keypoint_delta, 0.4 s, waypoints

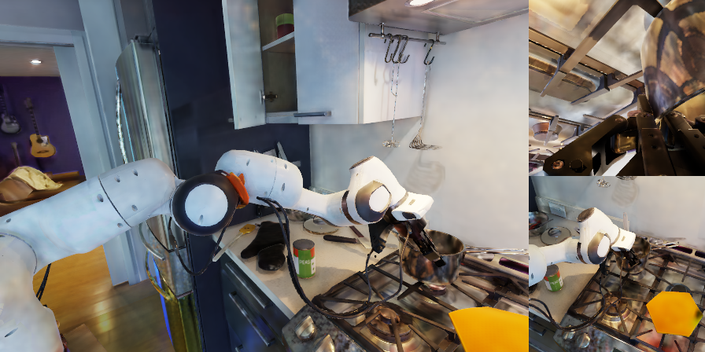R 441 422 624, 57 81 -14, 32 -6 95, 7. Camera 555, -2 24 97, 100 7 0

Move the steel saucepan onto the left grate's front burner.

R483460445505505562491501551
